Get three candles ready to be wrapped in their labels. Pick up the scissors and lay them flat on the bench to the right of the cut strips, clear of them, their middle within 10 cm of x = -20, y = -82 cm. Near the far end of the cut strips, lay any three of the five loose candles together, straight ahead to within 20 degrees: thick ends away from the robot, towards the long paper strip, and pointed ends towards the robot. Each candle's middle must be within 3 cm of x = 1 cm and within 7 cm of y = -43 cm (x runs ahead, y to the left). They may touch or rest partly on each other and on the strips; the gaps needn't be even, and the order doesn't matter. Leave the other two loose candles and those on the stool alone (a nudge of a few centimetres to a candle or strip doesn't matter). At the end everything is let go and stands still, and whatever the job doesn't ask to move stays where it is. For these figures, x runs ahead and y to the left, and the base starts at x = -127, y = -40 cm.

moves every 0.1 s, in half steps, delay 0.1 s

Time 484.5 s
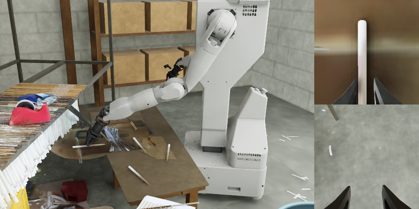C520 R522697928451580533557501582041e635619855 L394725682447583484471500596021e523638692 E500553

L493496495
L494496499
hold
hold
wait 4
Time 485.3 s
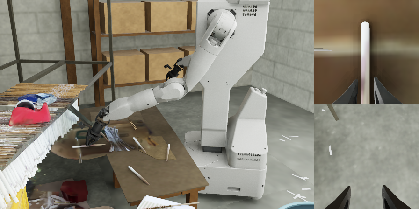C520 R522697928451580533557501582041e635619855 L394725681447583483470500596021e524639691 E500553

L502482500499500506500
L506462501496500513500
L529452504497514508511
L564470508500528498511
L586492507501536494507
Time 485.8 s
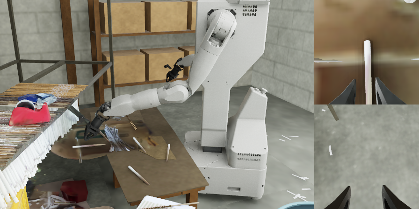C520 R522697928451580533557501582041e635619855 L395713683440579488479499598030e533644687 E500553

L589500487497536494500e595552405
L585502475495538495500e584540386
L585500475497540494500e579530379
L586498479496540497500
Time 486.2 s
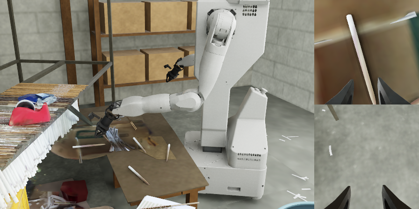C520 R522697928451580533557501582041e635619855 L410711684441581504506500600031e549651673 E500553

L587506485496538497500
L586510491497538494500
L585512489497538494500
L581510486496538497500
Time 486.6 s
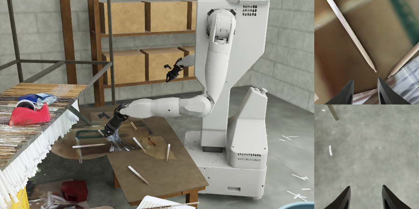C520 R522697928451580533557501582041e635619855 L426711685447582519533499594031e560652652 E500553

L581510484496538497500
L581512488496540497500e528466388
L581512490496540497500e522462392
L581512490496540497500
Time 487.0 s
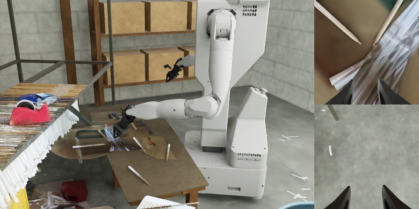C520 R521697928451580533557501582041e635619855 L440712685455584531557500582031e566647633 E500553

L583512487494540497500
L583516487494540497500
L580518492496540497500
L549512492498524498500
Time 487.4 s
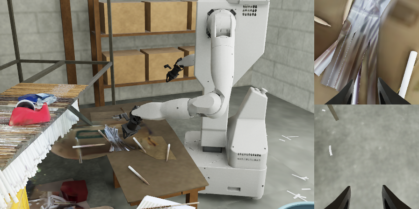C520 R521697928451580533557501582041e635619855 L455714685467585541578500563031e568639618 E500553

L541512491496520499500
L544512498498522500500
L551512506500524498500
L534510498498514498500
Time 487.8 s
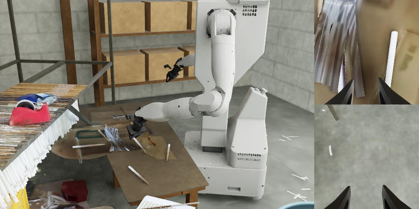C520 R521697928451580533557501582041e635619855 L463715685473585545586501551031e569635612 E500553

L525510493498510498500
L524510501500508500500
L529512502500508498500
L529514502498508498500
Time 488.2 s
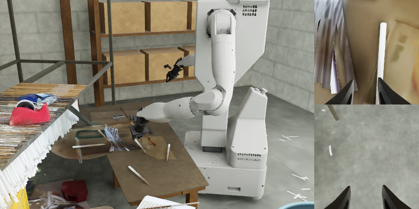C520 R521697928451580533557501582041e635619855 L466716684475586545589502546031e569633609 E500553

L525512503500508498500
L522508501500506498500
L520508499500506498500
L522510501
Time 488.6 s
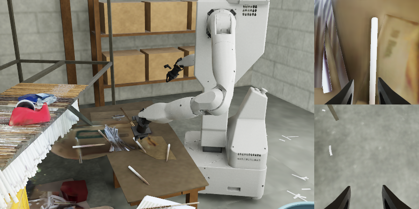C520 R521697928451580533557501582041e635619855 L470717684478586545591501542031e570632608 E500553

L516510502
L512508502
L508506503
L506504501
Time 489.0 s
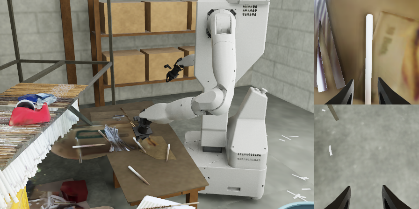C520 R521697928451580533557501582041e635619855 L471718684478586546591501541031e571632607 E500553

L506504501
L506506501
L506506501
L504504501
L502504502
hold
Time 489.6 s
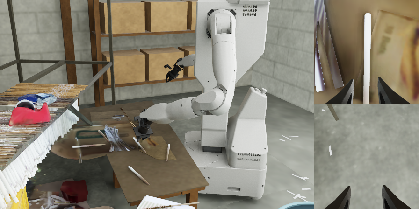C520 R521697928451580533557501582041e635619855 L472718684479586546591501541031e571632607 E500553

hold
L495516511500502500500
L492526519
L493530521500502500500
L488514520
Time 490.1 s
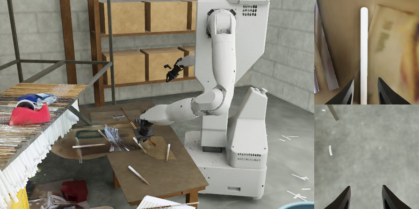C520 R521697928451580533557501582041e635619855 L473722685480587545592501540031e570633608 E500553

L490510513
L491514507
L493518507
L493518511
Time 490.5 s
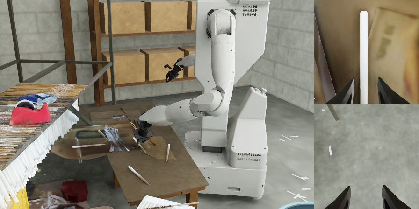C520 R521697928451580533557501582041e635619855 L472724687480587545592501539031e569635611 E500553

L493512511
L493512507
L491514507
L493512505
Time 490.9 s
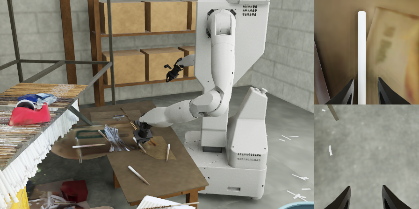C520 R521697928451580533557501582041e635619855 L471727688480587546592501539031e569636613 E500553

L495506505500500500469
L497502504500502500469
L496502502500500500482
L496502501500500500492
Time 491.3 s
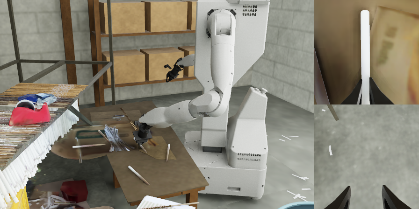C520 R521697928451580533557501582041e635619855 L471727689480587546592501539009e568636613 E500553

L496502501500500500492
L496502501500500500492
hold
hold
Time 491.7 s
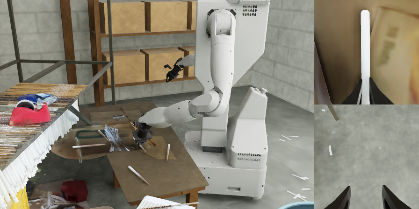C520 R521697928451580533557501582041e635619855 L470727688480587545592501539009e568636613 E500553

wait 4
L500490500
L500478500
L490460497500490500492
L479448495502482500492
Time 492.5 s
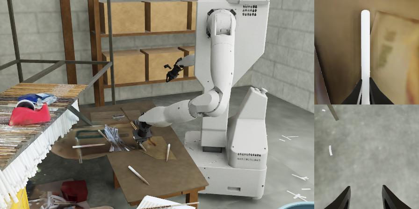C520 R521697928451580533557501582041e635619855 L470723691480587546592500540009e568636613 E500553

L456456486502472502492
L450474484500466500492
L444486485500462500492
L444492501506462499492
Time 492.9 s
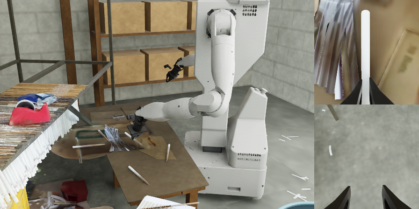C520 R521697928451580533557501582041e635619855 L458715685468586539580502560009e569638617 E500553

L443500499506462499492
L441504495504460499492
L437504494502460502492
L437504498504462501492
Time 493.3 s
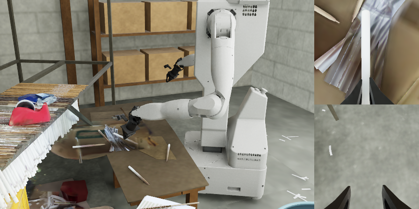C520 R521697928451580533557501582041e635619855 L446715682458586530560502580009e568645629 E500553

L434500500504462501492
L431498497504462501492
L429500497504462501492e466524581
L431502499504462501492
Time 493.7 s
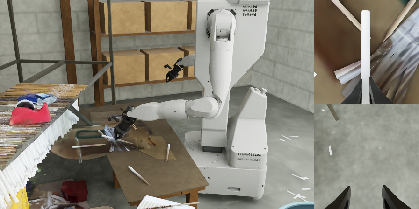C520 R521697928451580533557501582041e635619855 L433715680450585518537501593009e564651645 E500553

L431502497502462502492
L429500497502460502492
L430502503504462501492
L430504505504462501492e440496584
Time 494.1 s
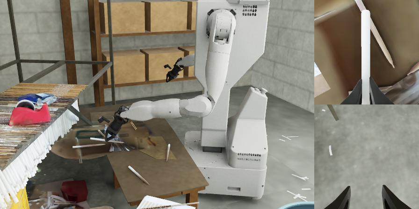C520 R521697928451580533557501582041e635619855 L420715676446584504510502599009e556653661 E500553

L430506503502462502492e433488577
L429506497502462502492
L433510495502464504492
L442514503502470504492
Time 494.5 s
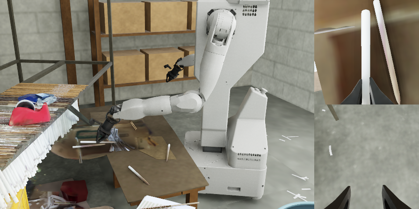C520 R521697928451580533557501582041e635619855 L407717674445583489483502598009e544650675 E500553

L456516506502476502492
L470520504502486500492
L480518499502494500492
L485518494500496500492
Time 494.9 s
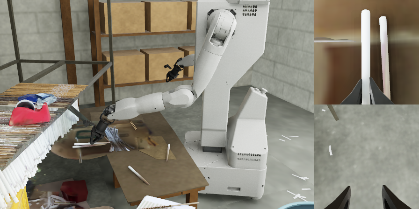C520 R521697928451580533557501582041e635619855 L401720676446583484472501596009e535646683 E500553

L489518491
L489516491500496500492e482494486
L491512491e484494484
L492512487
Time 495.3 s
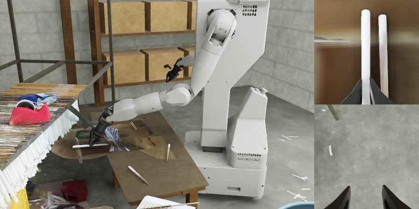C520 R521697928451580533557501582041e635619855 L399723677447583484471499596009e531644683 E500553

L493512479
L496510482498498500514
L496504486498498500514
L497500490498500500512
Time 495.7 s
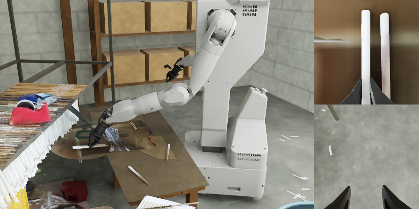C520 R521697928451580533557501582041e635619855 L399725676447583483470500595019e529643682 E500553

L499500492
L499502490
L501502490
L501502492
